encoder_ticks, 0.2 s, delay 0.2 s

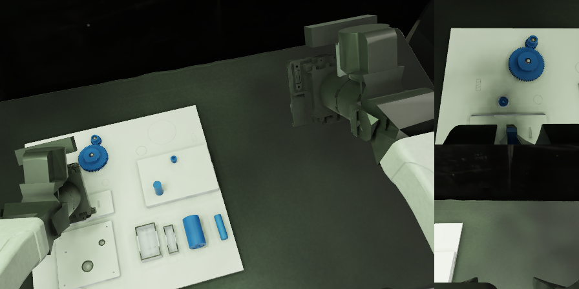R joints -1 73 72 -41 -1 0, 340 -254 227, 75 0 -66, -1 -100 -1, 74. L joints -11 90 49 -14 -5 -10, 342 190 38, 58 -2 -82, 0 -100 3, 10. Camera -2 -2 819, 46 -11 -88, -25 -97 -1
2037,2875,2863,1585,2039,2050,74,1919,3068,2601,1888,1987,1929,10

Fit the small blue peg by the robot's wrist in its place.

2037,2875,2863,1585,2039,2050,74,1912,3089,2600,1899,1977,1935,0
